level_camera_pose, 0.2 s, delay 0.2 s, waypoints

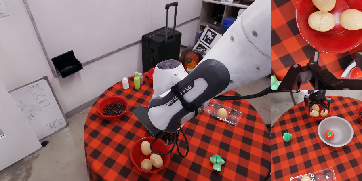R 79 610 456, 1 100 0, -52 1 85, 63. Camera 718, -3 62 78, 100 5 0
R520653364501600500448501585063

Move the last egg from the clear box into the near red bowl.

R537652374500600500447500585063
